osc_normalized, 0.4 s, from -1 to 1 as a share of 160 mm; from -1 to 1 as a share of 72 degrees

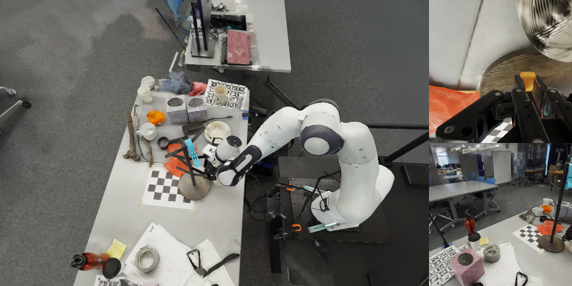R 606 -167 55, 39 14 -91, -31 95 1, 15. Camera 538 254 1244, 2 -46 -89, -100 -4 0

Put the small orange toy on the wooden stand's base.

[0.032, 0.011, -0.052, 0.000, 0.002, -0.001, 1.00]
